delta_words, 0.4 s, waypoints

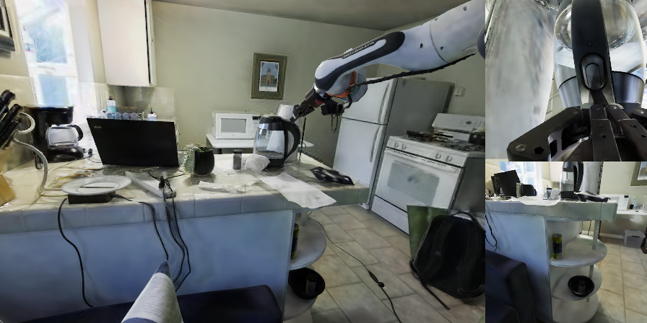R 224 101 1031, -48 71 52, -74 0 -68, 1. Camera 337, 1 28 96, 100 -5 0

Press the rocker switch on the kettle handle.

R right 2 down 2 near 2 tipaway 0 close 1
